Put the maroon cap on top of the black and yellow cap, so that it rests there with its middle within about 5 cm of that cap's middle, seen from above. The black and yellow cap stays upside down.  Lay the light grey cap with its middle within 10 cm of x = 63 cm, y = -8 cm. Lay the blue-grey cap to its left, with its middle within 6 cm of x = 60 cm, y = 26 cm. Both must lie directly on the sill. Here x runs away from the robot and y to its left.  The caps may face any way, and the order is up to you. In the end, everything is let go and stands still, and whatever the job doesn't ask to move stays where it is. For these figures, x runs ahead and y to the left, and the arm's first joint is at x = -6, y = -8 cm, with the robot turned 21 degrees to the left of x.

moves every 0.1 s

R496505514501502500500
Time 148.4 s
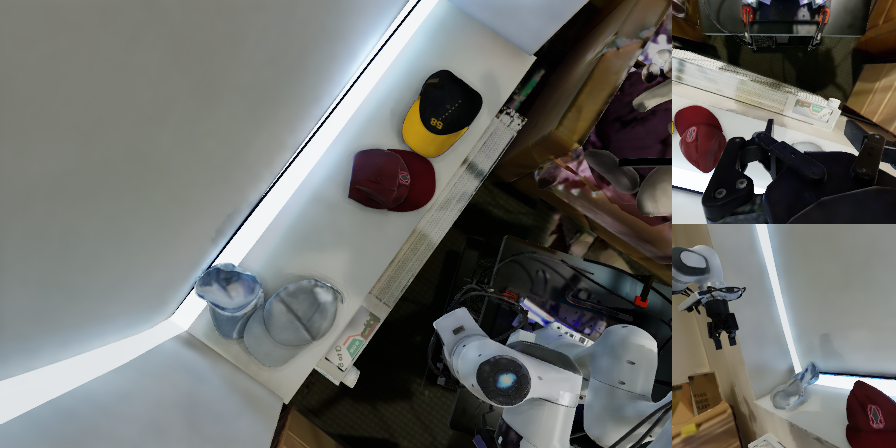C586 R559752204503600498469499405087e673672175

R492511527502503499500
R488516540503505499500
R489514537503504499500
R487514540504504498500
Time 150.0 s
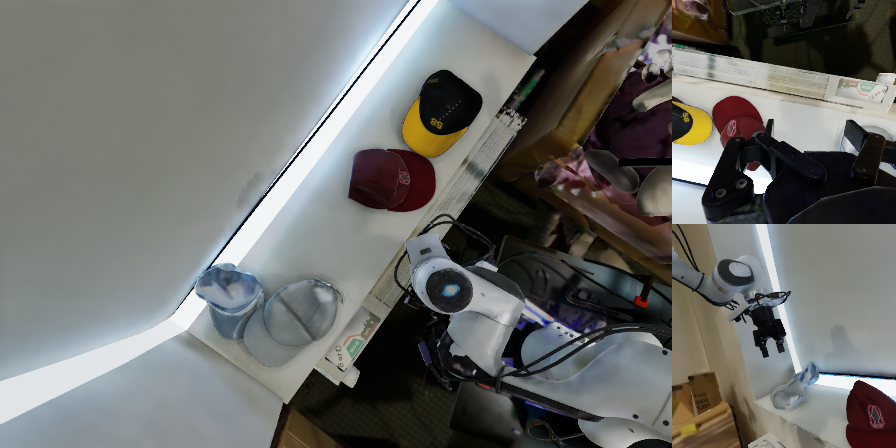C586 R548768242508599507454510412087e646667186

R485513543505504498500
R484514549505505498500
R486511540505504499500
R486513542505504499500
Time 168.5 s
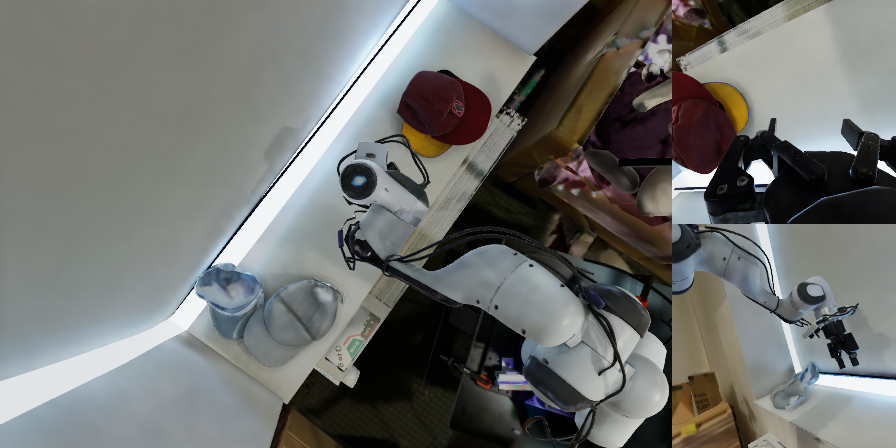C586 R523794296518597514420523445081e600690214

R488502463
R487502462499501502495
R487503461499501503495
R484504456498501503500
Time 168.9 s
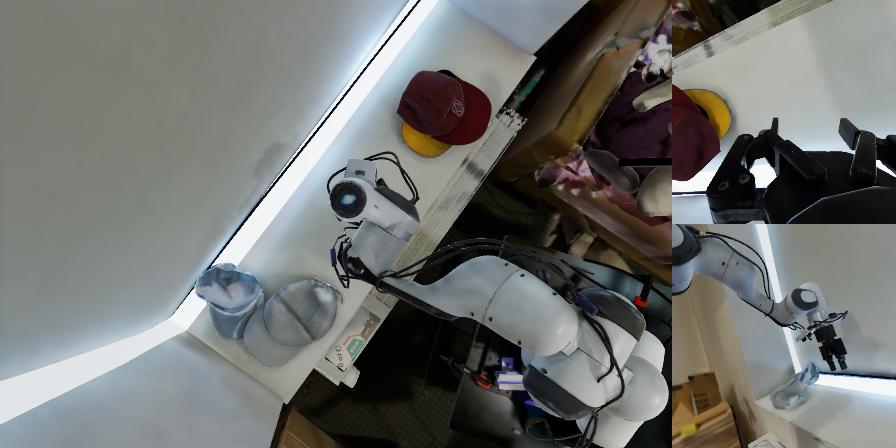C586 R516796285516598512420520444076e598690211

R489502463
R488502461
R486502460499502502500
R483503456499501502500
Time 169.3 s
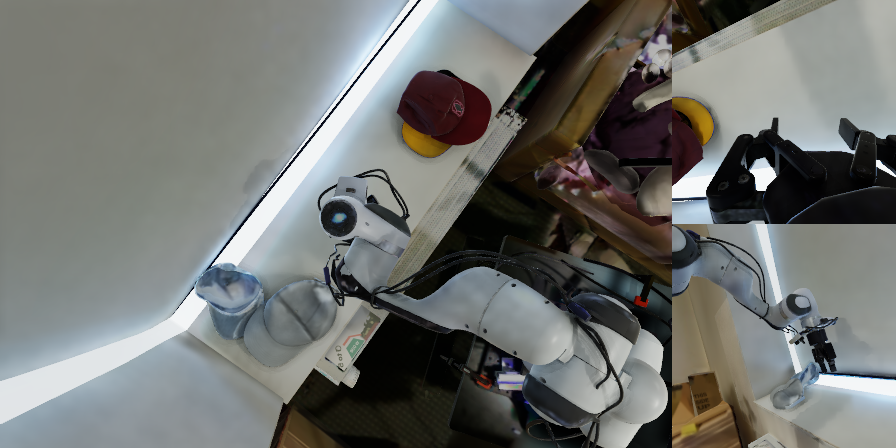C586 R510798275514598511420518443076e597690208

R488502464
R488503464499501502495
R486504462499501502495
R483505458499501502500
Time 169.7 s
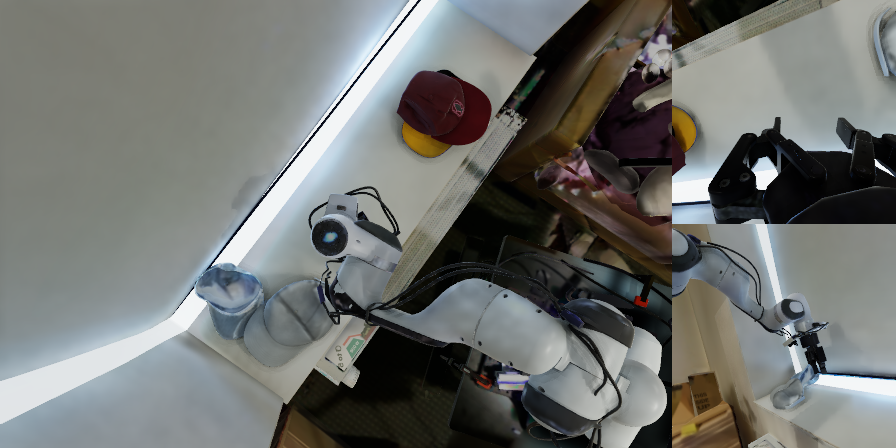C586 R504800265512599509420515442071e596690206

R488504466
R486505465499501502500
R484507464
R481509460498501502500
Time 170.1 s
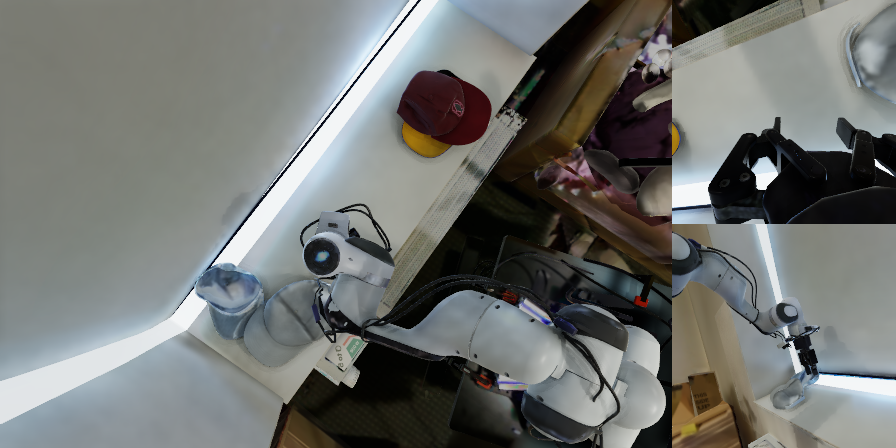C586 R499801255510599508420513441071e595690203

R485508468
R483508466499501501495
R481508465499502501495
R477508461499502502500
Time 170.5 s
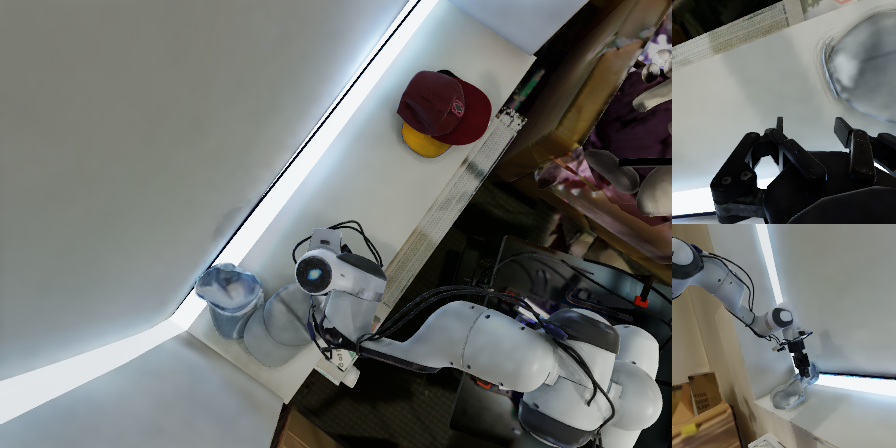C586 R494804245509599506420510441066e593691201

R481506469
R479507468500501501500
R478507467499501501500
R474508462499501502500
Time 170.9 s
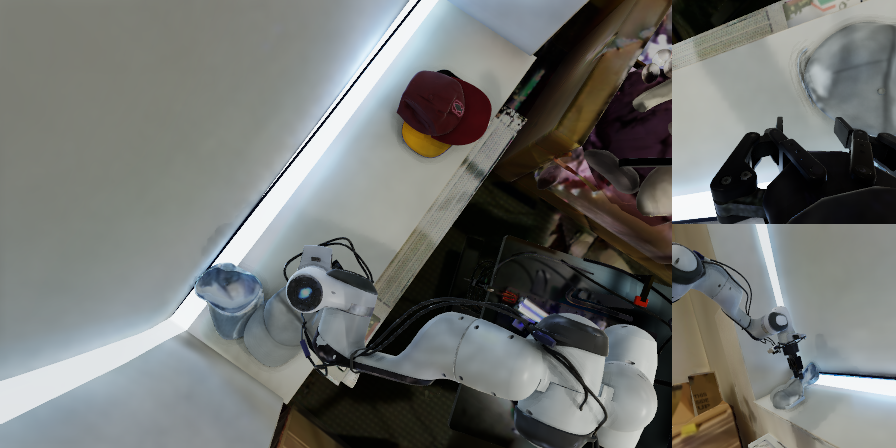C586 R489805237507600505420509440066e591693199

R479507470
R479507468499501501494
R478508467499501501494
R474508462499501502500
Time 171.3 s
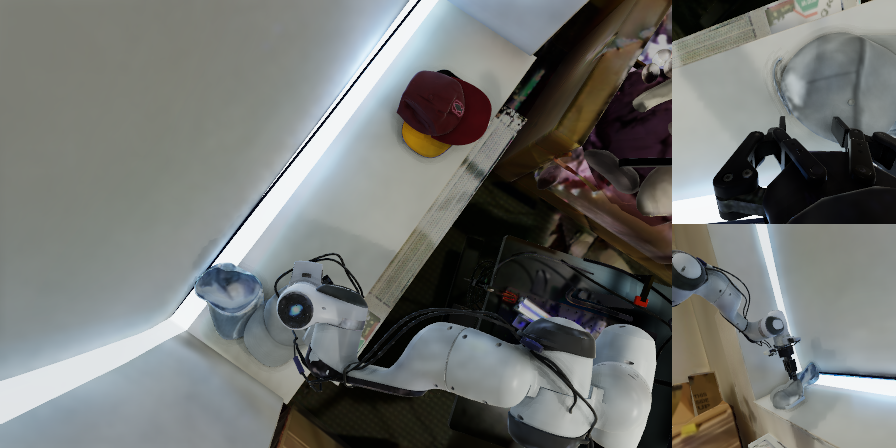C586 R482808226505600503421506439060e587696197

R479507470
R478507468499501501500
R477508466499501501500
R476508464499501502500
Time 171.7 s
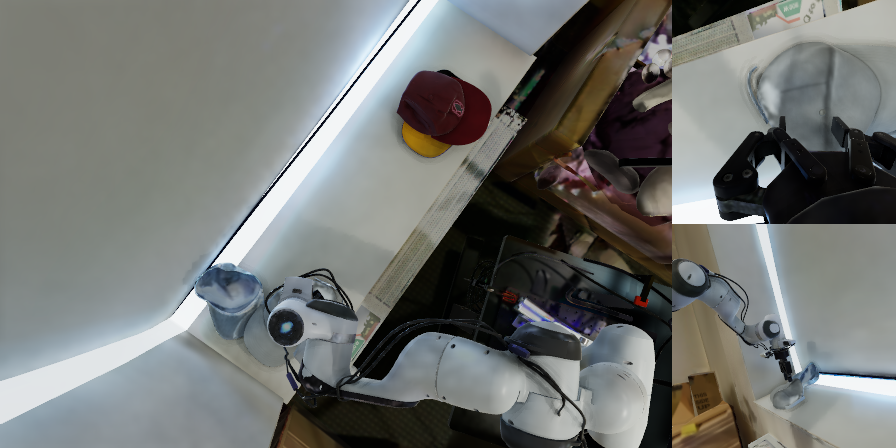C586 R476809218503600502421504439060e585698195

R480507469
R481507472500501501495
R483505476499501501495
R485504479
